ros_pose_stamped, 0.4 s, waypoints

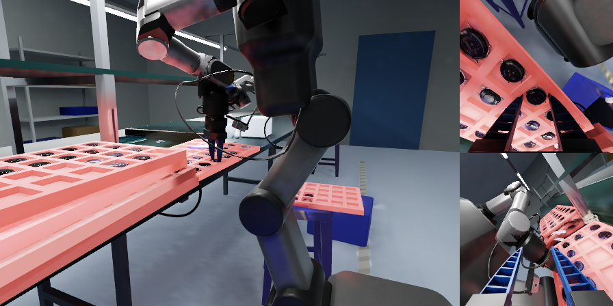R 242 -97 238, 0 100 0, 75 0 -67, 59. L 197 2 26, 2 0 -100, -71 71 -1, 52. Camera -201 862 245, 36 -91 -21, -93 -37 0
right_pose: {position: {x: 0.2420, y: -0.0966, z: 0.2381}, orientation: {x: -0.644, y: -0.289, z: -0.289, w: 0.647}}
right_gripper: {position: 0.0593}
left_pose: {position: {x: 0.1974, y: 0.0019, z: 0.0256}, orientation: {x: -0.383, y: 0.924, z: -0.003, w: 0.009}}
left_gripper: {position: 0.0523}

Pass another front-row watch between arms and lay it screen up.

right_gripper: {position: 0.0598}
left_pose: {position: {x: 0.1966, y: 0.0013, z: 0.0255}, orientation: {x: -0.380, y: 0.925, z: -0.003, w: 0.009}}
left_gripper: {position: 0.0320}
